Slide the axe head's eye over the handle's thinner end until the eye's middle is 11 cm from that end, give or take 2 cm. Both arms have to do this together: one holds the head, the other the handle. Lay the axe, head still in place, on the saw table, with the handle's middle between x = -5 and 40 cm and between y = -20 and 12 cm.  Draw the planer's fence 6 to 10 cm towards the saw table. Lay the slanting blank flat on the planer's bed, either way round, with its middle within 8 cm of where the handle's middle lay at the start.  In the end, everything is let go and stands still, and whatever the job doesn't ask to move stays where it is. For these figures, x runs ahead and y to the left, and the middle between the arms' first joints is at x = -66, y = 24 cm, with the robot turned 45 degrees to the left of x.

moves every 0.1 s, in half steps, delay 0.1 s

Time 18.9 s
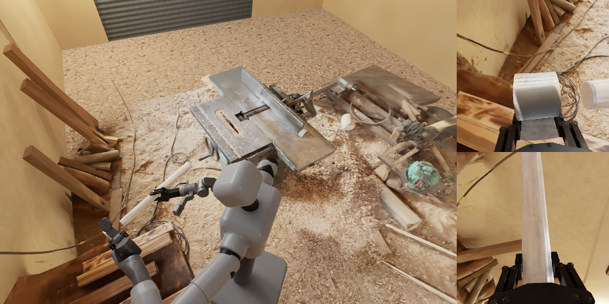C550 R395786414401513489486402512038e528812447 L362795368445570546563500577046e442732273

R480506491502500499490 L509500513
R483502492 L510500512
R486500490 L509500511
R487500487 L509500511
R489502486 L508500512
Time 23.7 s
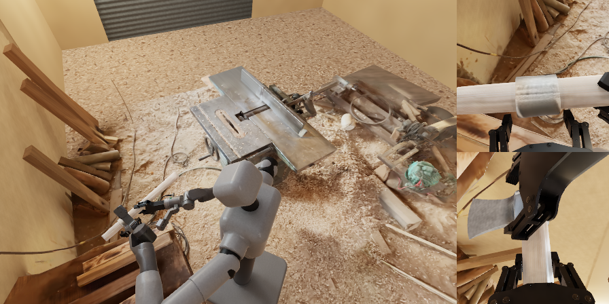C550 R379788397402514489485402511038e507805447 L374795382444569546564500577071e437735277

L510500493502500503500
L511500491503500505500
L509500492505498504500
L509500492505498504500
L507500493
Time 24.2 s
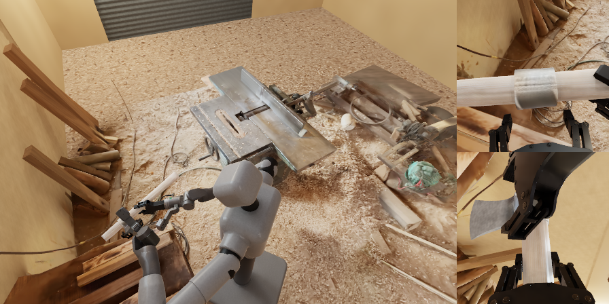C550 R379787397402514489485402511038e507805447 L376794380442565548563500578071e439737275

L506500494502500503500
L506500494
L507502493502500503500
L507500496
L508500495504500502500
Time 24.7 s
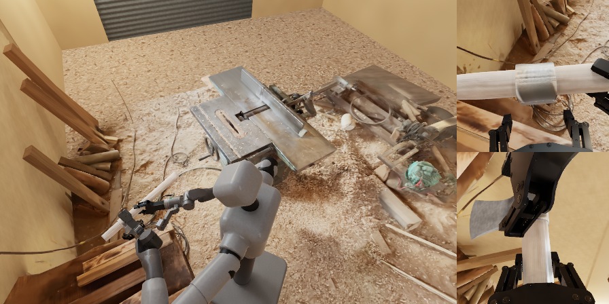C550 R379787397402513489485402511038e507806447 L377794379440563549563500577071e442738272

L506498494
L507500493502500503500
L507500496503500505500
L508502495
L507502493504500502500
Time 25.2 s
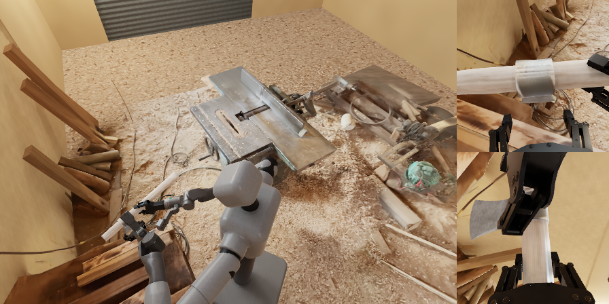C550 R379787397402513489485402511038e507806447 L379794378438560551563500578071e444739270

L503500498
L502502499
hold
hold
R498500511500502500490e501500502
R493502545497510499490e507502503
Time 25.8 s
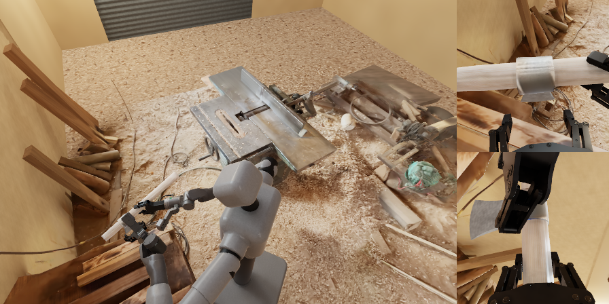C550 R379787397402513489485402511038e508806448 L379794377437559551563500578071e445740269

R487504594493522497490e513506506
R486512647491534497490e523508509
R492520691490542495490e531510511
R507532729490552495490e536512512
R530538759488560493490e542512513
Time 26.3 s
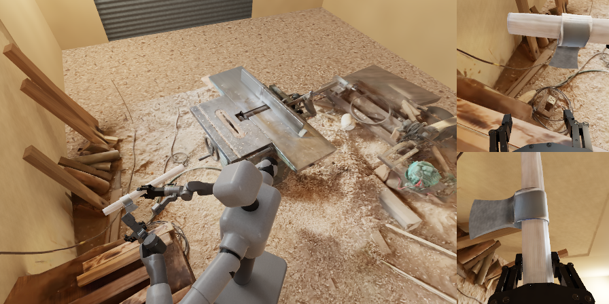C550 R377789434403515517489403523038e513808449 L379794377437559551563500577071e445740269

R559546779488564493490e546512513
R591550791488568493490e552512514
R627554796490570492490e555510515
R661548789491572494490e557508515
R609532672495544496490e535504510
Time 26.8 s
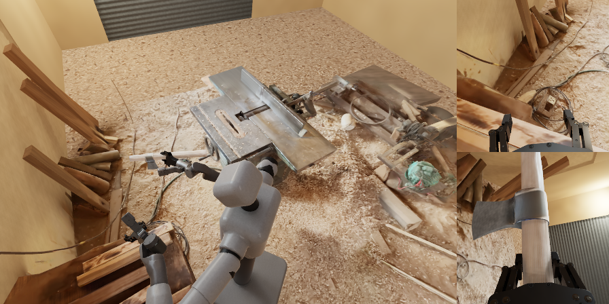C550 R402800505429523567503407536038e524810451 L379794377437559551563500577071e445740269

R625528660497544495490e535502510
R671528687497554495490e543502511
R640518650500544496490e535500510
R647514629500542496490e534500509
R686512640500550496490e540498510
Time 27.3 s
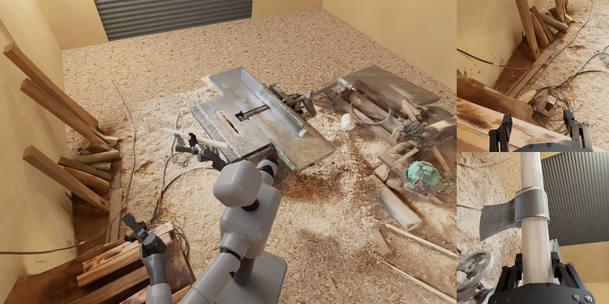C550 R434805540458527587514407535038e533811453 L379794377437559551563500577071e445740269

R736504659502562496490e549496513
R719498625502554496490e545496511
R694492594504546495490e540496510
R660488570504536495490e533494510
R619490547503526498490e524496508
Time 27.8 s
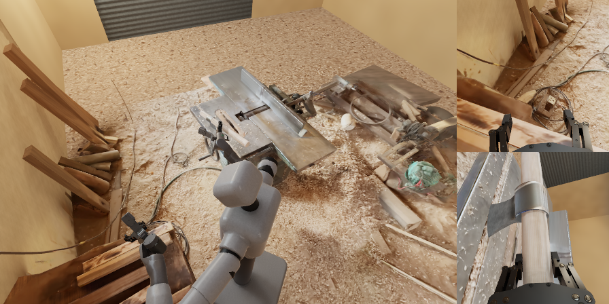C550 R485805569501526597525406525038e541810454 L379794377437559551563500577071e445740269

R572492527502516499490e516496506
R529494512502506499490e509496506
R509494506
R503494505
R503492505
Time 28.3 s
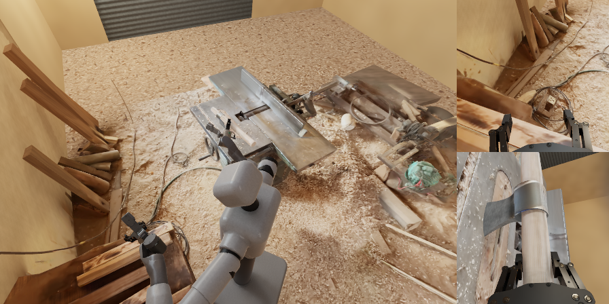C550 R494805572507526596527406523038e544810455 L379794377437559551563500577071e445740269

R503492505
R500492504
R501496502
hold
hold
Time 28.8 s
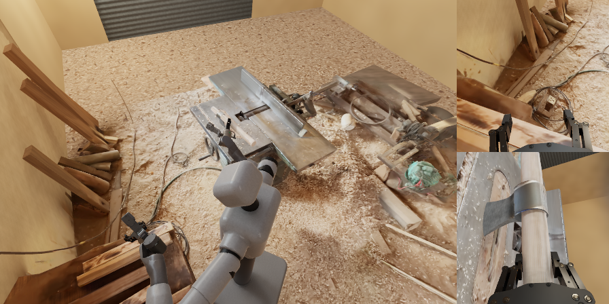C550 R494804572508525597527406522038e544810455 L379794377437559551563500577071e445740269

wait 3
L493502493500494500500e498498501
L467508471502476496500e494492506
L439518439506454491500e489484512
L420530399505434490500e486478516
L421544356501418487500e486472519
L438548326497408485500e487468520
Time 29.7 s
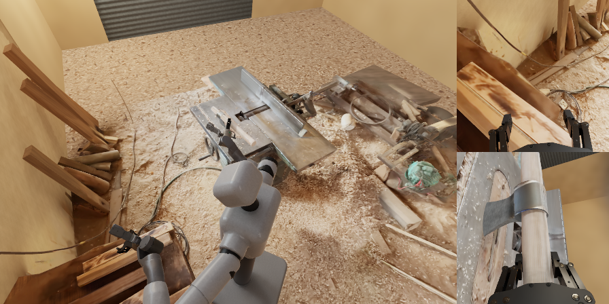C550 R494804572508525597527406522038e544810455 L365801357426563521521492597071e443736272

L466544310493406485500e489466519
L495534322490414488500e492468517
L514524355491432489500e494474513
L515510412493458493500e498484508
L505500463496482498500e499492503
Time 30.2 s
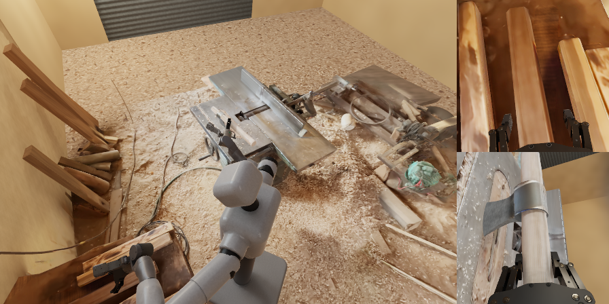C550 R494804572508525597527406522038e544810455 L364810318437571469456500590071e441730275

L498496494
hold
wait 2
R503512505 L498502501
R507522507 L497506502
R512530507 L498510504e498520497
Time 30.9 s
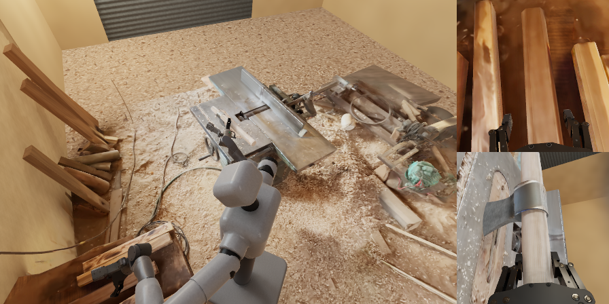C550 R495805573507524597526406521038e543810454 L364810318437571467454500589071e440730276

R514530507e475514469 L498512504e497526495
R518526512e473514470 L501516502
R516524511 L498512501
R518516512 L497510502
R519514514 L496510505
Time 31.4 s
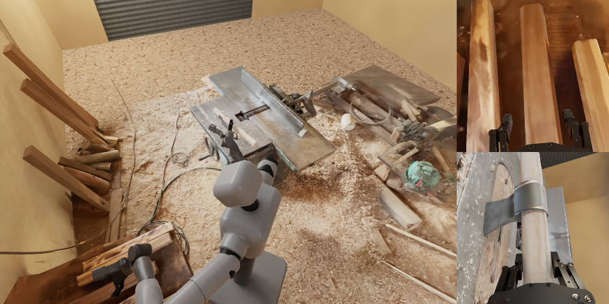C550 R498810576507524597526406522038e541812450 L363812318437571467454500589071e439733276

R519514514498500501490 L498510504e496520498
R520516513493500504490e492502495 L498512504e498524497
R521520515489500509490e492500498 L500516500
R519520511490502511490 L500512500
R516522511489500512490 L498510501
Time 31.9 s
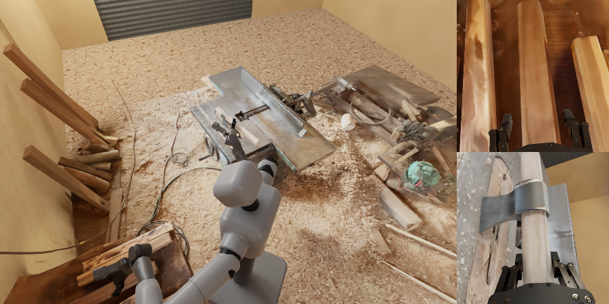C550 R503811580507528596531408525038e540812451 L363815319438571467454500589071e438736276

R516522514485500517490 L499510503
R519520514485500517490 L498510501
R516520514485500517490 L500510500
R516524514481500519490 L500512500
R515518512485500517490 L500510500
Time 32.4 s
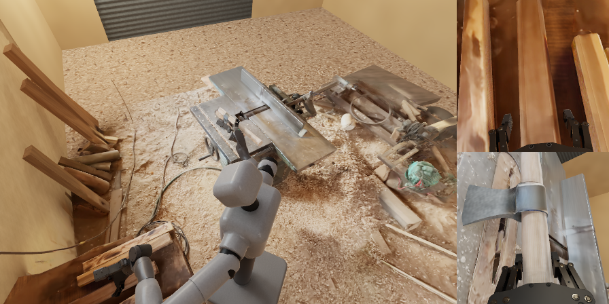C550 R507816583501541591544418537038e540811453 L362817319437571467454500589071e437736277

R516514514489500516490 L500512500
R513520513488500518490 L500512500
R512520511488500515490 L500512500
R511520510490500514490 L500510500
R511526510488500515490 L500508500
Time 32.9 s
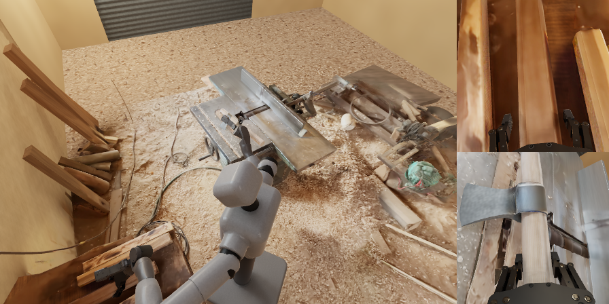C550 R511820586496549587554428543038e540810456 L362820319437571467454500589071e437737278

R510526508487500513490 L500508500
R508522509488498515490 L500508500
R507520507489498516490 L500510500
R509522506483500521490 L500510500
R506524506479500526490 L500510500
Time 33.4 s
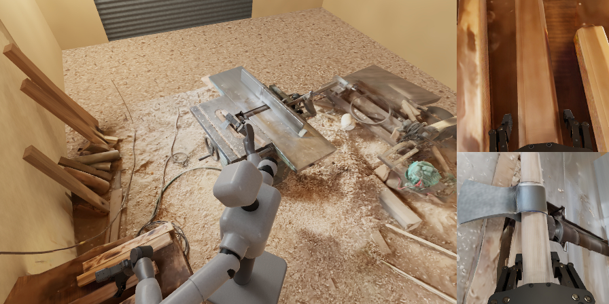C550 R513826587488558581563442551038e540808459 L362822319437571467454500589071e436737278

R503518505476500530490 L500510500
R502518503476500532490 L500510500
R500516504477500531490 L500510500
R502516503478500529490 L500508500
R500514500482500524490 L500506500
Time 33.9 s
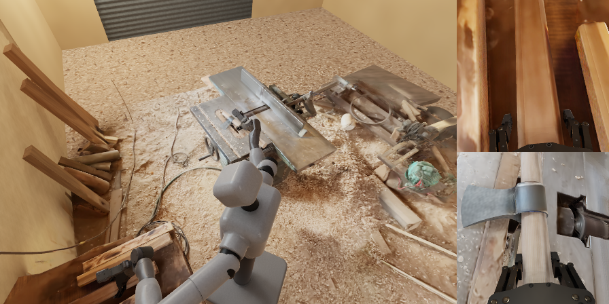C550 R515829589472567569574470560038e539804465 L362824319437571467454500589071e436738279

R499514498484500520490 L500506500
R495514496485500517490 L500508500
R493512497486500516490 L500508500
R492510495492498510535 L500504500500500500460
R494508494496498505535 L500502500500500500460
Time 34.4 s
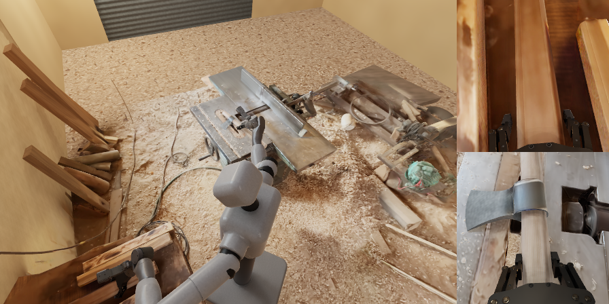C550 R515830589465570562577484561041e540802470 L362825319437571467454500589060e435738279

R494508494498498504531 L500502500500500500460
R493510493497498502512 L500500500500500500460
R492512491 L500500500500500500460
R492512491 L500500500500500500460
R494512494
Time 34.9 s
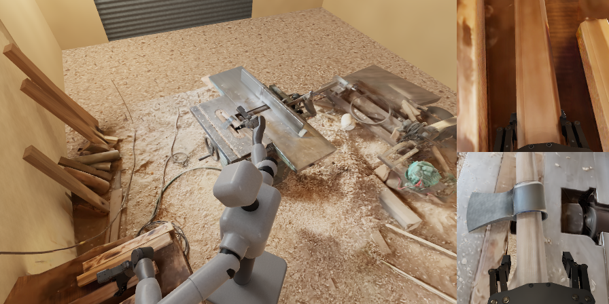C550 R515830589464569562577485562072e540801470 L362825319437571467454500589053e435738279

R494510494
R495496496 L500488500
R499482498 L500476500
R501472502 L498466501
R504476502 L495470503
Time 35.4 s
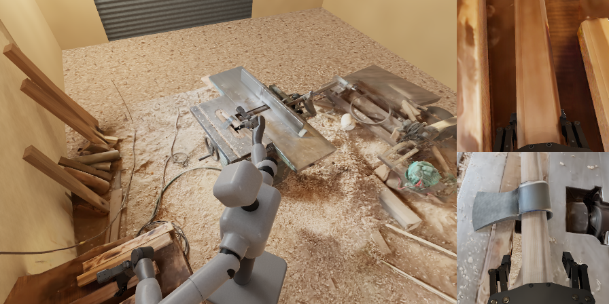C550 R514828588463570561577487562072e540801470 L363823319438571467454501589053e436737278

R502476503 L493468504
R504474502 L495464503
R505468504 L492458503
R504476502 L495468503
R502478503 L495468503e508504490
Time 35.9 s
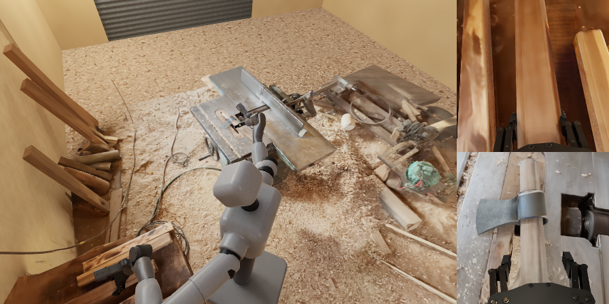C550 R514823588463570561577486562072e542800472 L363817319438571467454501589053e438736277

R501474502 L495464503e510504489
R502468503e520492509 L494462502
R502476503e519492507 L497470502
R507478503 L495468503
R504474502 L495464503
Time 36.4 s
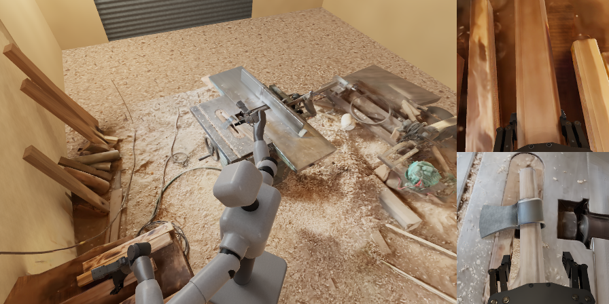C550 R514818588463570561577487562072e544799473 L363811319438571467454501589053e439736275

R502468503 L494458502
R502478503 L495468503
R504488502 L495480503
R503494501 L497488502
R503496501 L497488502
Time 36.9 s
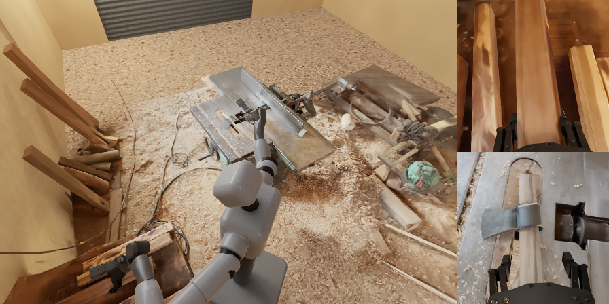C550 R514814588463570561577486562072e545797474 L363807319438571467454501589053e440735274

R502496503 L497490502
R502498503 L494490502
L496492500
L497494499
hold
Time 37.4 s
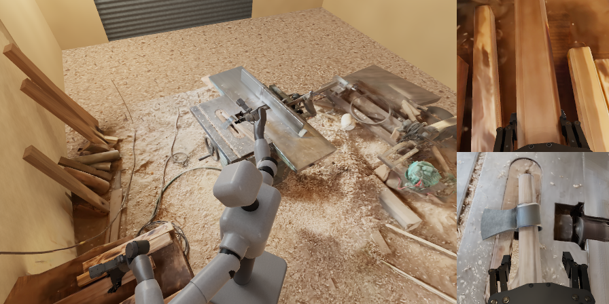C550 R514814588463570561577486562072e545797474 L362806319438571467454500589053e440735274

hold
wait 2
L497498499e502500499
L486490497500502504490e506498494
L472478490500506512490e513498487
L460466483501510516490e520498480
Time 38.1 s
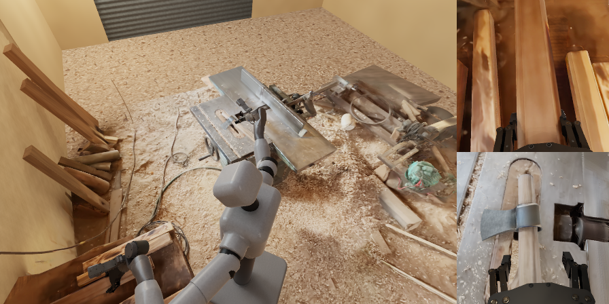C550 R514814589463570561577486562072e545797474 L359803318434568469456498590053e442735273

L454456480503512519490e527498475
L447446477504514524490e532500472
L444440476502516525490e535506470
L448438479500520526490e539512468
L451438484501524528490e542520466
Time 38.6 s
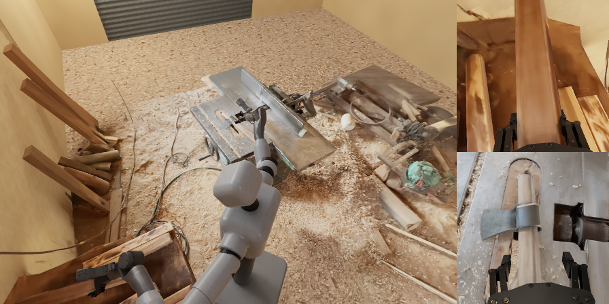C550 R514814589463570561577486562072e545797474 L346790314417553481471490595053e450737266

L459442491503526527490e545528466
L466448503504530524490e543538470
L475456516502534522490e540548474
L485466536504536521490e535556480
L498480559505540518490e527562487
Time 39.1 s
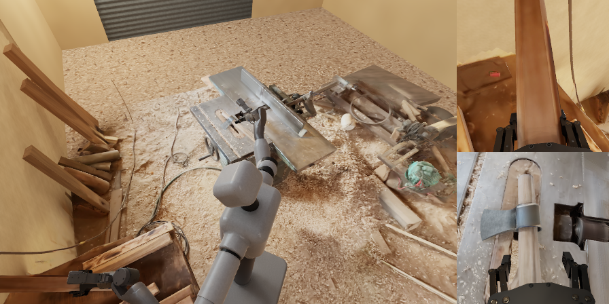C550 R514814589463570561577486562072e545797474 L338777317406533508503485599053e459748259

L509492584503546515490e519574497
L520490623504556517490e507588507
L533488650505560516490e493584519
L548494662503560512490e482580528
L567494681500562512490e469576541
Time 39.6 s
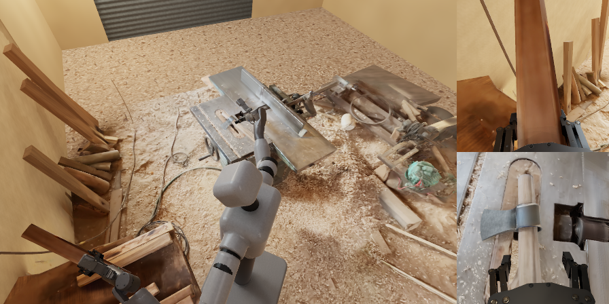C550 R514814589463570561577486562072e545797474 L345778347417523551550490586053e460765262

L584486693499566513490e459568550
L603482700496570512490e448558560
L619478699492570513490e440546570
L632474689488570515490e435532576
L645474676486570516490e432518579
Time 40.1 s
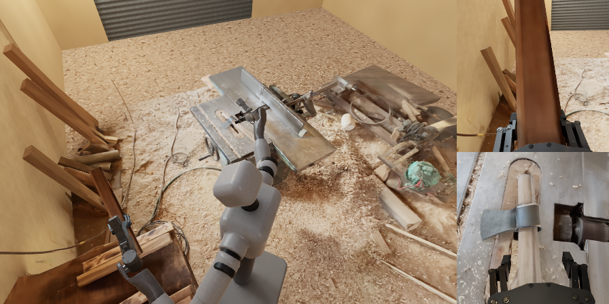C550 R514814589463570561577486562072e545797474 L372776395459523588591504541053e448778276

L648478655483566518490e432504579
L648484633480562520490e435492580
L644490609475558521490e438482581
L635496587474552522490e443472577
L620500568474546522490e449464571
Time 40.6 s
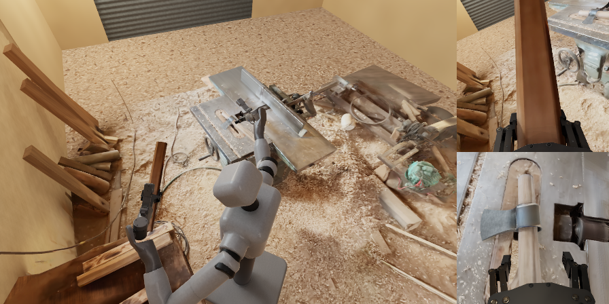C550 R514814589463570561577486562072e545797474 L407776426502540592596523487053e434777295

L604504550474540522490e457460566
L588508536474534522490e464460559
L573508524477528520490e472460552
L557508515479522516490e478464543
L541508509483516514490e483470532
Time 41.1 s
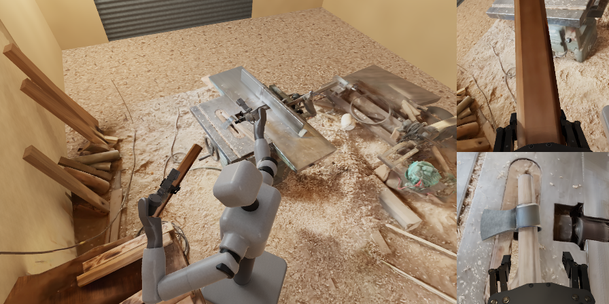C550 R514814589463570561577486562072e545797474 L427779433516562577583533456053e425769309

L530506507489510509490e489478524
L519502504493506504490e494486513
L512502500e497494507
L506500501
hold
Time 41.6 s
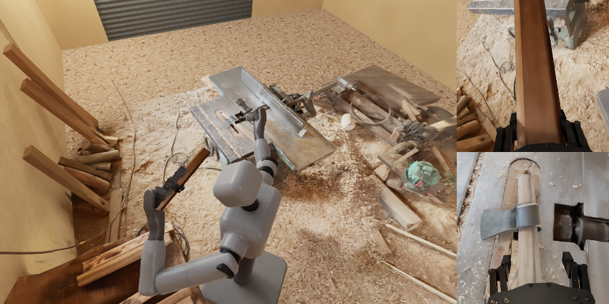C550 R514814589463570561577486562072e545797474 L430779434516567573580534450053e423765313

L504500500
L504500500
L504500500
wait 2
R503494501e502500499
R506476506506498501500e511496502
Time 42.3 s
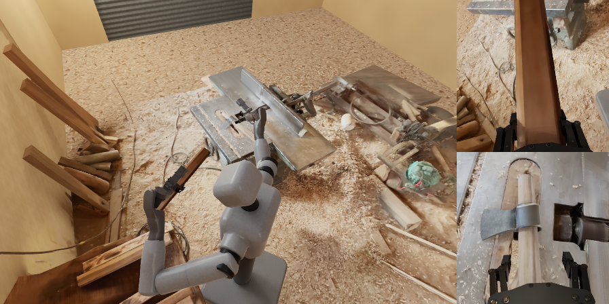C550 R514814589463570561577486562072e546797475 L431779434517567572580534450053e423765313

R511450510513496501500e524492504
R516422514519494500500e536486508
R516398514522490498500e546478513
R508376509528486496500e555468515
R494358502533482495500e560462516
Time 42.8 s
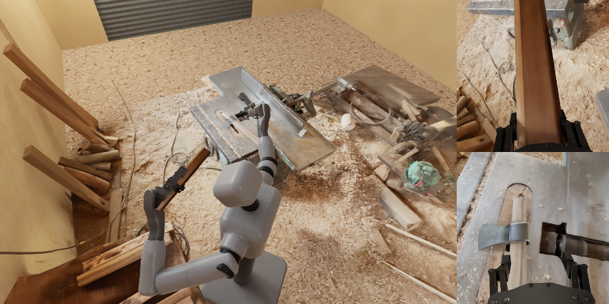C550 R516792591458559569572476565072e554792477 L431779434517567572580534450053e423765313

R472346487534476494500e561452518
R449336469535470492500e561442520
R422338446536464489500e557434522
R393348419535456487500e552428521
R367368391533450485500e543420522
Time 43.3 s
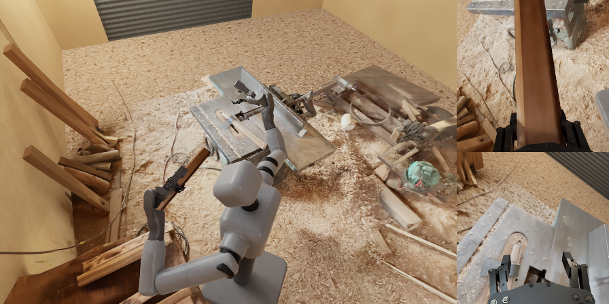C550 R499752581439540569550452572072e567778482 L431779434517567572580534450053e423765313

R347394363530444483500e534416523
R336428335523440480500e521412525
R332462311516436477500e509412525
R339496287511434476500e496414524
R355528272505434475500e486418523
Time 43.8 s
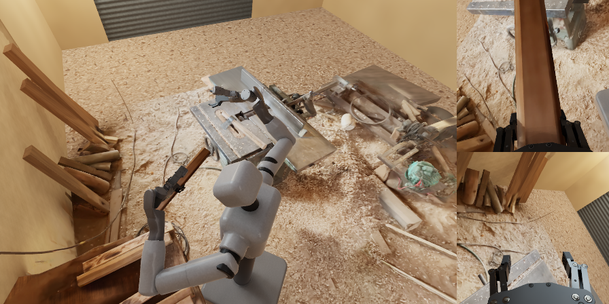C550 R458734537415540535500435576072e572757488 L431779434517567572580534450053e423765313

R380554263500434474500e478426521
R408574262494436473500e468434521
R437584267488440474500e461442518
R464588278485444474500e458450515
R488584298485450474500e457458514
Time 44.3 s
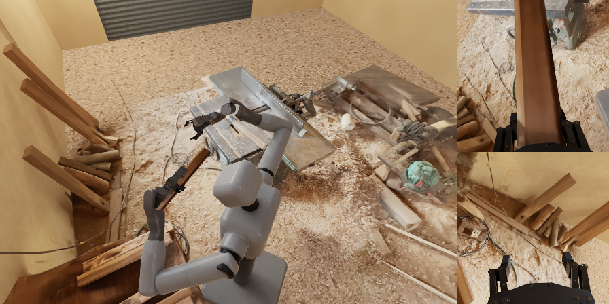C550 R437750478420558484447445565072e565741493 L431779434517567572580534450053e423765313

R506576322484458475500e457466511
R519564349483464478500e462476511
R523550380486472483500e467484507
R520536413491480487500e474490505
R514520448495488492500e483494504
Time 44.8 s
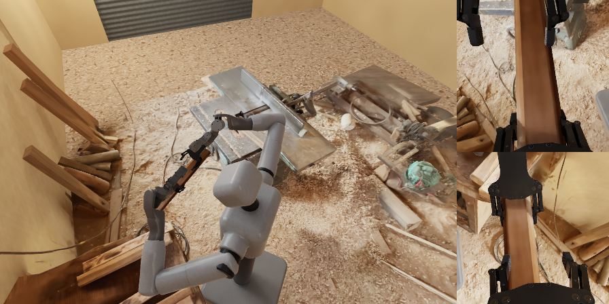C550 R440764444439566456423464552072e557735496 L431779434517567572580534450053e423765313

R508508478497494495500e494498502
R503504493
hold
hold
hold
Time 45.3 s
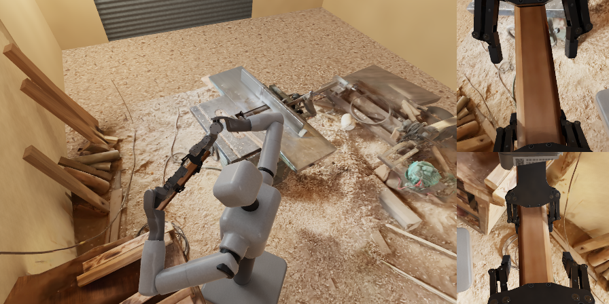C550 R441765441442567453421466550072e555734496 L431779434517567572580534450053e423765313

hold
R498510501
R495522503
R493530507
R493532507
R492532505
R492532505
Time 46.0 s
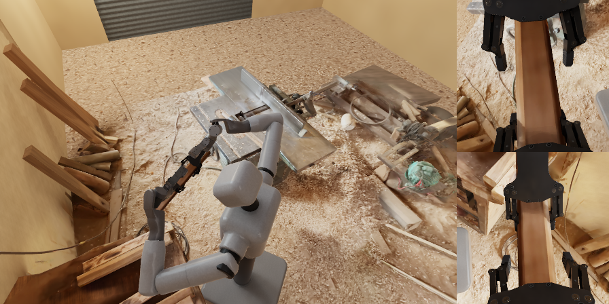C550 R439771442442566453420466550072e554735496 L431779434517567572580534450053e423765313

R496522505
R496522505
R492524505
R493528507
R494524506
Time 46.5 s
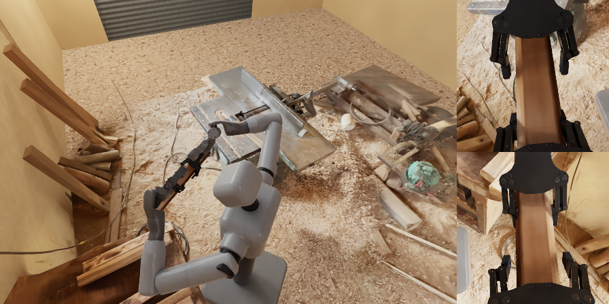C550 R437777443442567453420466550072e553735496 L431779434517567572580534450053e423765313

R496520505
R497512502500500500460
R499506503500500500460
R499502503500500500460
R503504501500500500460
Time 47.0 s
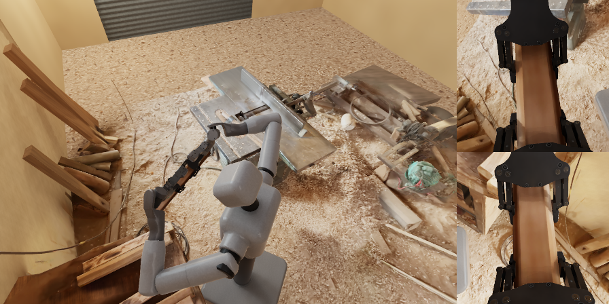C550 R437779443442566453421466550053e553735497 L431779434517567572580534450053e423765313

R503504501500500500460
R503504501500500500460
L498500501500500500520
L498500501500500500520
L498500501500500500518
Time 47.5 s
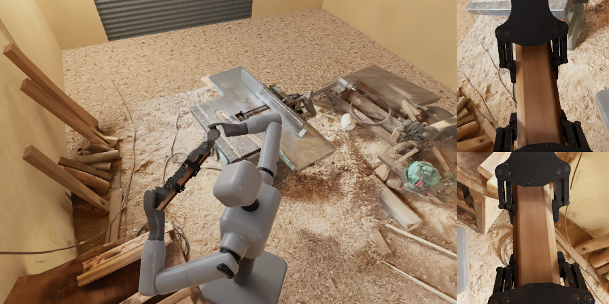C550 R437781443443567453420467550053e553735496 L431779434517566573580534450068e423765313

R497492499 L502504499
R496492500 L502504499
R496492500 L502504499
R497494499 L502504499
R498496501 L503492493
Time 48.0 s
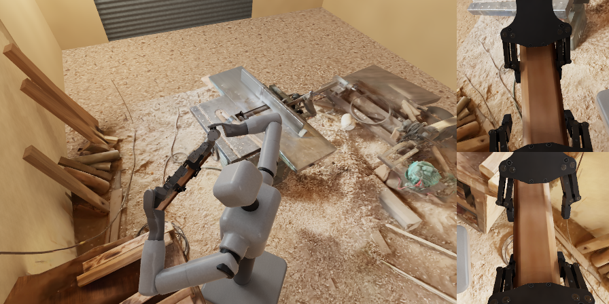C550 R437780443442567453420466550052e553735496 L431779434517567573580534450071e423765313

L504480488
L503472486
L499480491
L499482491
L501478487
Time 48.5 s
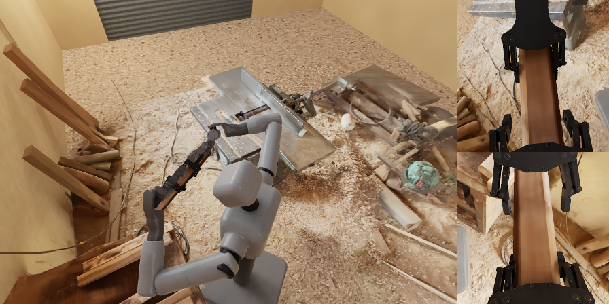C550 R437780443442566453420466550052e553735496 L432775432518567572579534450071e422763312

L501476487
L501478490
L501482490e497478488
L501482490e499478487
L497484492
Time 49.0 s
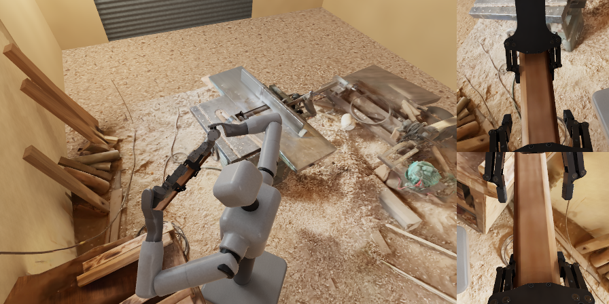C550 R437780443442566453421466550052e553735496 L432770429518567573580534450071e422760310

L500486493
L502488492
L500488493
L501490494
L500490496
